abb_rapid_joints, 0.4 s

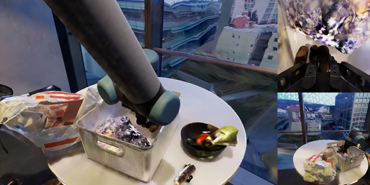R joints -206 -60 117 -158 -74 158, 601 -63 118, 28 17 -94, 1 98 18, 23. Camera 70 -285 534, 81 36 -47, 39 -92 -2
MoveAbsJ [-205.6,-59.7,116.8,-157.8,-73.9,157.8], vmax, fine, tool0;
g_MoveTo 22.7;

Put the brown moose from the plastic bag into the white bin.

MoveAbsJ [-205.1,-55.0,116.9,-162.7,-74.1,158.2], vmax, fine, tool0;
g_MoveTo 0.0;
